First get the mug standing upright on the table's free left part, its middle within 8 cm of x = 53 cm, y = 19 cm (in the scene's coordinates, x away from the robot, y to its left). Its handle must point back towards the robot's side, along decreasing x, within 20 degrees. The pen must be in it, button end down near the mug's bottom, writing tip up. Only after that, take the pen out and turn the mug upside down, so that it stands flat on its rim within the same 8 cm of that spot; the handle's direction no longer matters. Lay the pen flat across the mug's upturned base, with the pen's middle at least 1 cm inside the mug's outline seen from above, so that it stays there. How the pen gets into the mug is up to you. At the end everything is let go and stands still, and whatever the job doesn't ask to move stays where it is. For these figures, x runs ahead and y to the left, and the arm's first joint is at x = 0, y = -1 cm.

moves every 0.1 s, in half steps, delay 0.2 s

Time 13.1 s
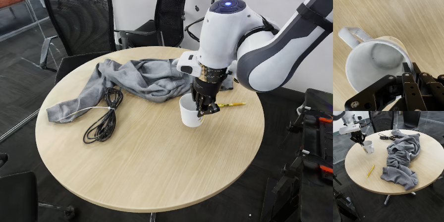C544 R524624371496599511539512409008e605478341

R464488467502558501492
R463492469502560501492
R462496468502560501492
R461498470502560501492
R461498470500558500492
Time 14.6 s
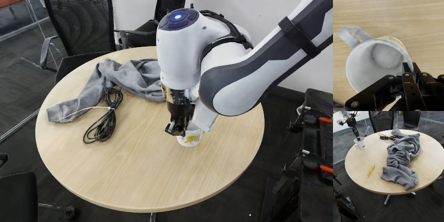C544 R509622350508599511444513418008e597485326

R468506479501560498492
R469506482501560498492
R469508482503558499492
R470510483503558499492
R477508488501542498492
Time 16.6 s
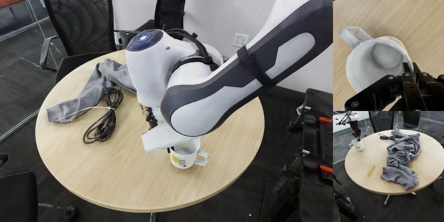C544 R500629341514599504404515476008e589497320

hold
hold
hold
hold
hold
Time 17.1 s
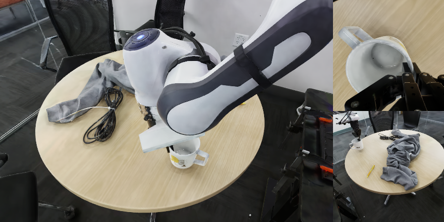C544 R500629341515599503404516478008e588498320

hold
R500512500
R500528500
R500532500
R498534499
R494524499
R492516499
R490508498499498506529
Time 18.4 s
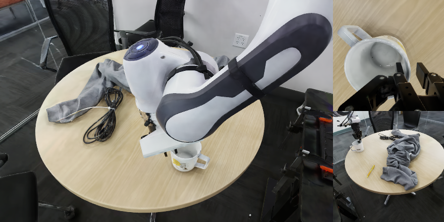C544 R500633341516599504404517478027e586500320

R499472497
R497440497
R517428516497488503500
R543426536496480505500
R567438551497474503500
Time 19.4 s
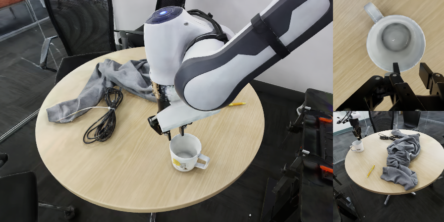C544 R504623348509600502406509466036e594489325

R581480549499466506500
R589482556499462508500
R595488561499462508500
R597490562498460510500
R597492558498460510500
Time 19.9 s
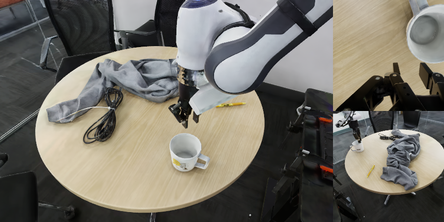C544 R517621360502600502415503448036e602480331

R574490535499470506500
R572492534499470506500
R572492534500466509500
R581496544500462511500
R566496533499472508500
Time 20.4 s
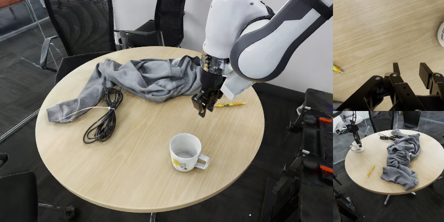C544 R529621370497600501424499435036e608475338

R567496536499472508500
R567494536500470511500
R577498544500466511500
R563496532499474508500
R565496535500472509500
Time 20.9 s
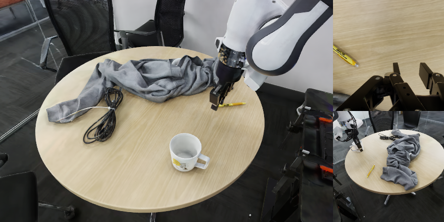C544 R541622380491600501439495421036e614472344

R565496537502470510500
R574498546503466512500
R560496533503474508500
R562496538503472508500
R564496539504468511500
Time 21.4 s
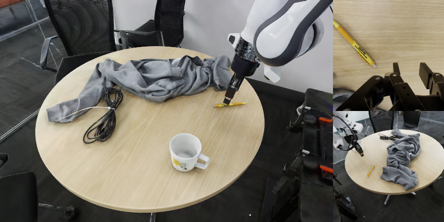C544 R552624389485599500453492412036e619471350

R571498547503464512500
R558496536503472508500
R560496542505472509500
R561498540507470510500
R568500545508466512500
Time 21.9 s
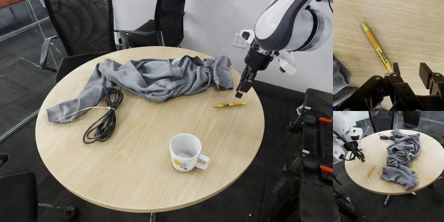C544 R563625397480598498467492406036e623470355

R570512550510460513500
R563520550509458515500
R547524538508462512500
R517536521504468511500
R492544509502474510500
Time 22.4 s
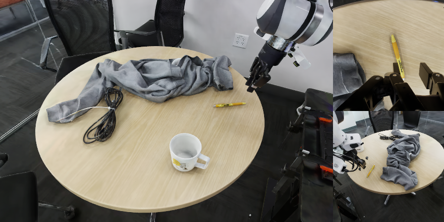C544 R575626407474596499486495401036e627470361

R476548500502476510500
R474546500501480507500
R479542504501484507500
R483536508502486505500
R485532509502488505500
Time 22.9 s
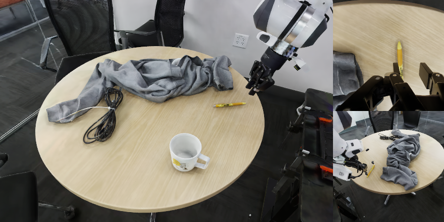C544 R578631409469595498501498400036e626473367

R486530507502490505500
R486528507502490505500
R489526506501490503500
R490520507501492503500
R491514505501494503500
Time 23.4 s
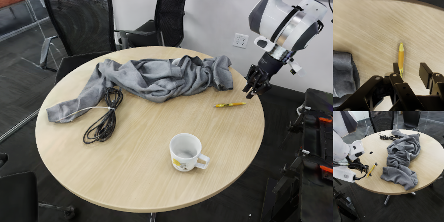C544 R576636409467594497507499400036e623476372

R493510506
R496508505
R496508505
R496506505
R497506503
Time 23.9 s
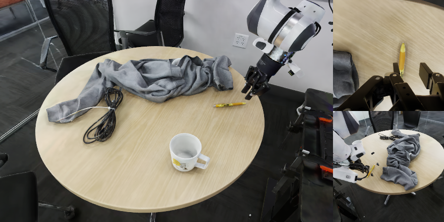C544 R576637409467594497509500400036e622478374

R497504501
hold
hold
hold
hold
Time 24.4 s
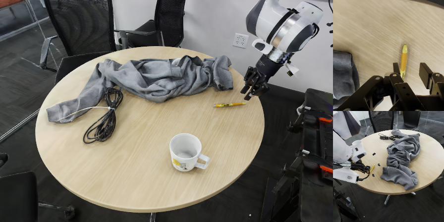C544 R575638410466594497510500401036e622479375

hold
R496502500
R494506499
R491510500
R489514500500498500500
R487518499
R487518499500496500500
R486520498
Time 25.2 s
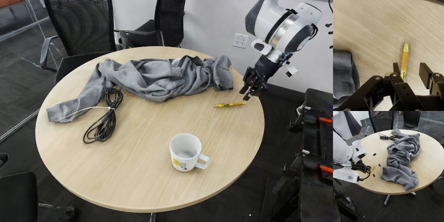C544 R574639410465594496510500401036e621479376

R486520498
R486518496499496497500
R488520497
R489520495
R491520496
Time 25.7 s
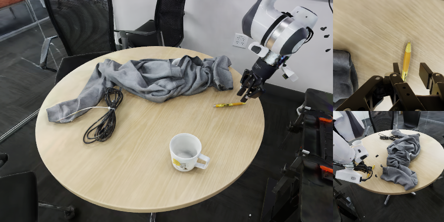C544 R572642410465593496511500401036e620482378

R495522498
R496522498
R496522498
R498522499
R500524500
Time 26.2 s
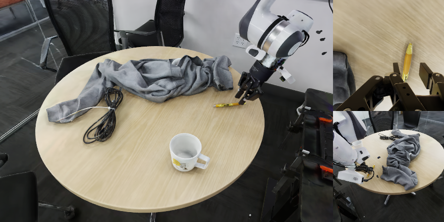C544 R571644410465593495512499401036e618484380

R500520500
R502522501
R501522503
R503518503
R505520504e473514492
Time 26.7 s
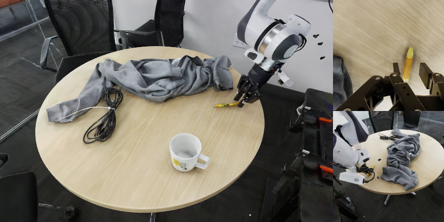C544 R570648409464593494512498401036e616486381

R505522504e470514489
R504518502
R500500500500500500500
hold
hold
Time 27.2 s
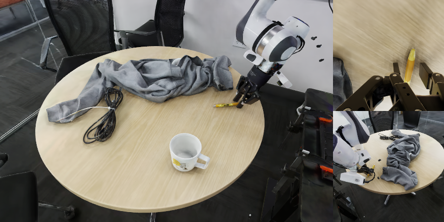C544 R570649410465593495512499401036e614487381

hold
R503500499501500498464
R503500499501500498464
R503500497501500498466e502500501
R503502493501500498476e501500503
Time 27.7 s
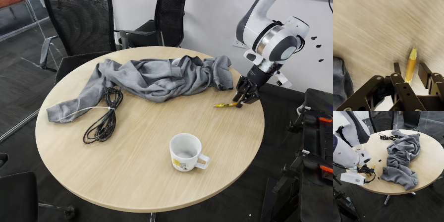C544 R570649410464593495512499401028e614487381

R504502491499500497486
R503502493499498497490
R503502493499498497490
R505502493499498497490
R505502493
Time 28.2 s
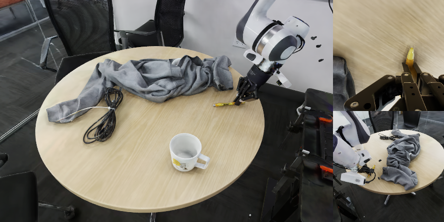C544 R569649411463593495512500401010e614487381

R506502496
R507502499
R507502499
R499468497511494490490
R493436497521486481490
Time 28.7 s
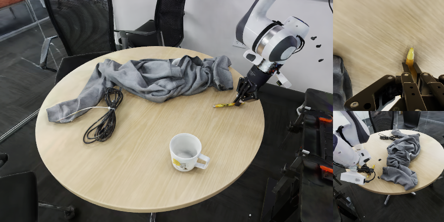C544 R569649410464593495513499401010e614487381

R476404485529480473490
R464392478528480475490
R463396471525484483490
R469404467522488484490e501432358
R482416470517492486490
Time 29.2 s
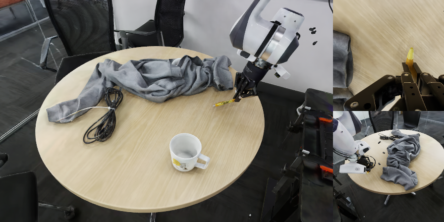C544 R566641409477597503525509404010e613483372

R486422477515492485490
R487428470513494486490
R481432463511492485490
R480436461508494486490
R472436455509492484490
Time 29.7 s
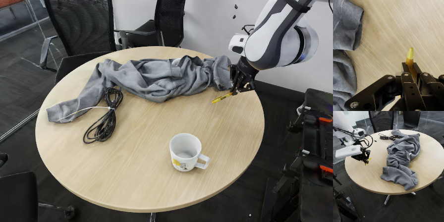C544 R561629405487598515537518409010e611475350

R474442460508494486490
R460436447511490479490
R447430435516486474490
R439428434517486470490
R432430442521486472490
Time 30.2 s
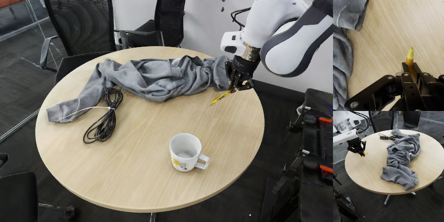C544 R556620396497598522548520415010e613472332

R437438459520490474490
R456452485519494482490e494516443
R464458493516498483490e492516457
R470462493514498484490
R470462489510500487490
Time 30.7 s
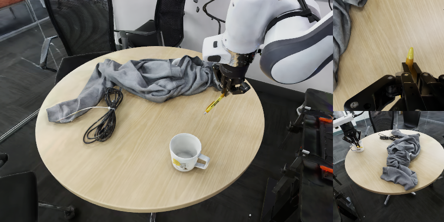C544 R546611383509595530561519423009e616473317

R469464486509500489490
R471468485508500491490
R474472489508500492490
R478474490506502492490
R479476489506502492490
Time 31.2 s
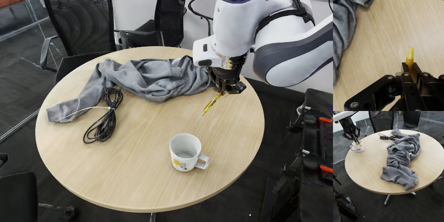C544 R542608380515592535565518426009e615475313

R479476489505502493490
R479476489505502493490
R482480490504502495490
R485480494503504497490
R488482497
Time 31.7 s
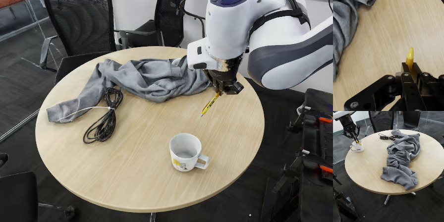C544 R540606379517591537567517428009e614476311

R490482498
R490482498
R490482498
R492484499
R496490500
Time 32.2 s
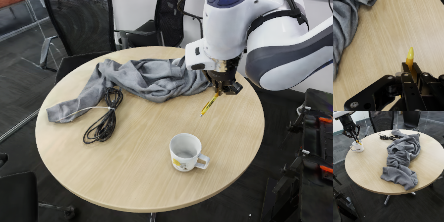C544 R539606378518591538567516428009e613477310

R499494502
R501496503
hold
hold
hold
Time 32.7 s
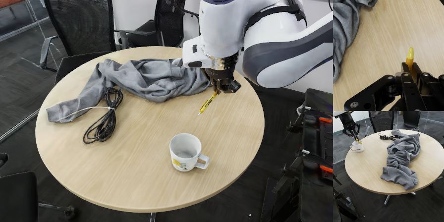C544 R538604378519590538566517427009e613477310

hold
hold
R484496478504494491490
R465490456508488482490
R448488440510484476490
R435490430514482473490
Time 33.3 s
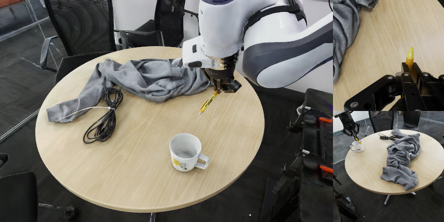C544 R538603377521590539567516427009e613478309

R432492431515482471490
R430494435514484469490
R430502436511484470490
R427510437508486471490
R427516437507486470490e428582490
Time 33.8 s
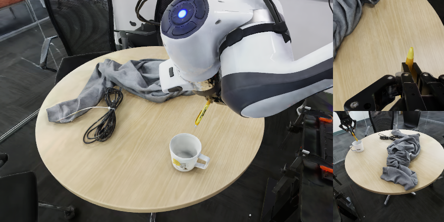C544 R529600363530583547575510434009e609484301

R438546451503488477490e429580497
R449572467499490482490
R467568486499494488490
R477578497497496492490
R484588497494498493490
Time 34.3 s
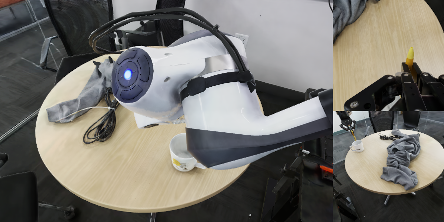C544 R519604351538574555580504440009e599497297

R486572492493500497490
R486580492489500500490
R483588488488500501490
R483582488488500503490
R483574488489502504490
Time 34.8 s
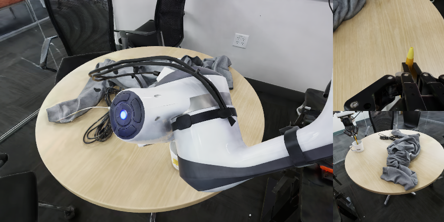C544 R519615352540571558581501442010e594506295

R483554488489502504490
R484538486489502506490e485508520
R482526486489502506524e489498521
R484520486489502506524
R485516489489502506524
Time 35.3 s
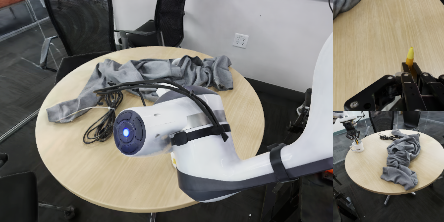C544 R519623352541570558582501442010e591511295

R487514490489502506515
R491512490489502504506
R498506490492502503500
R493484477495502502500
R484466467
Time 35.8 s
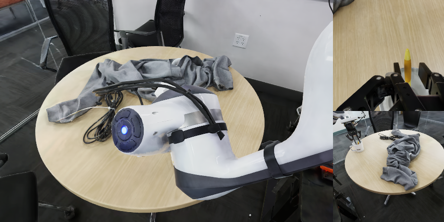C544 R517626352539573556581501442034e590511297

R479452458498502499508
R481444454499502497508
R490458467500502496507
R500476480
R510490493502502495500
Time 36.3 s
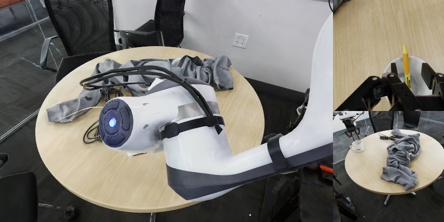C544 R512620346537575554581501442042e590509298

R514498497502502495500
R513500499502502495500
R513500499502502495500
R512500499
R507500499
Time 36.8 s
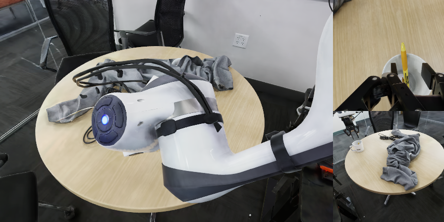C544 R511618345538575553581500442042e590508298

hold
hold
hold
hold
hold
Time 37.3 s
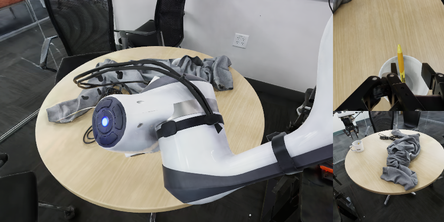C544 R513617344540575553581499441042e591508298

R498500504
R497500503
R497498503
R497498503
hold
hold
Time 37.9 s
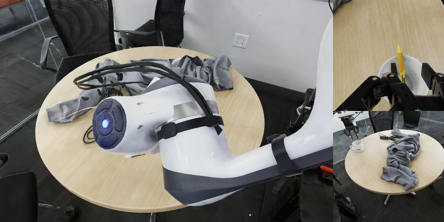C544 R513618344540574554581500441042e591509298

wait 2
R500506500487494505500
R501510498475488511500
R503514499465482515492
R512510499457480518492
R519506495453478519490
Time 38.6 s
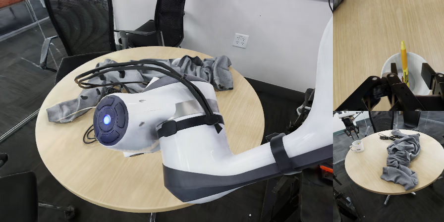C544 R511619345536578552582500443041e591508298

R523504493450478520500
R525504487449476521493
R526506481451474522500
R528506477452474525492
R526506474452472525500
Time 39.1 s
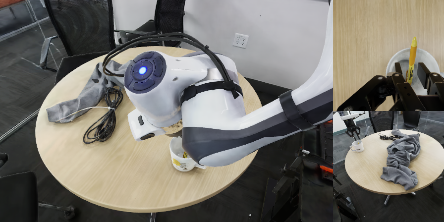C544 R510622347521591536588498453028e595497304

R524500476463478519500
R523492477475484513500
R517488477485490509500
R512490473489490506500
R509492474491492505500
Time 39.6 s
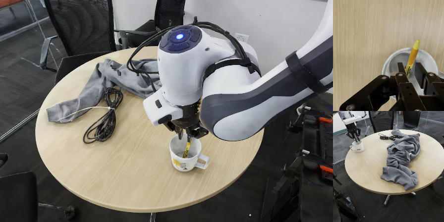C544 R511624347509598520592499461022e598489312

R510494478491492505500
R511494485494494504500e514478523
R510494493495496502500
R506494501
R502494505
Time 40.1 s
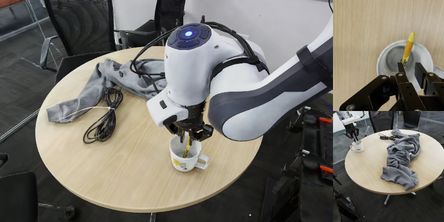C544 R512624344506599516593500464022e599486314

R499498506
R498502504
R499506502
R499506502
R498504504
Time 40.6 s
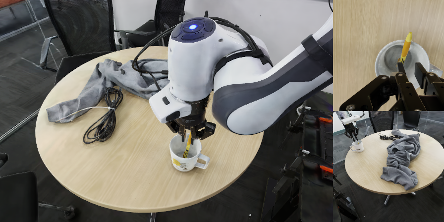C544 R513622344505599514594500466022e600484316

R497504503
R497504503
R497504503
R497504503
R497504503
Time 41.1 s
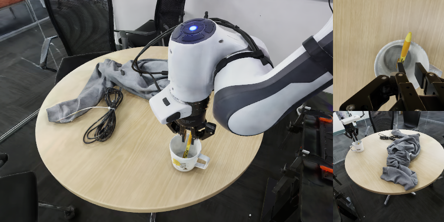C544 R513622344506599515594500466022e600484316

R497504503
R495502502
R495500502
R493498501
R496498500
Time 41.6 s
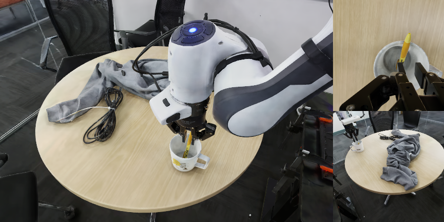C544 R513623344506599515594500465022e600485316

hold
hold
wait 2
R499516508497506501500
R494534513497514501500
R494546513497514501500
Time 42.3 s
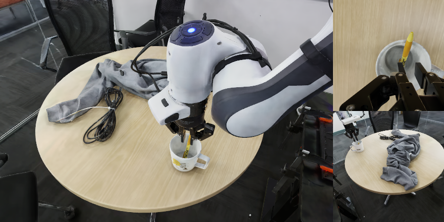C544 R513623344506599515594500465022e600485316

R493554506497510503500
R493556497495506502500
R494554493495504502500
R495546491495502502500
R494540493494502504500
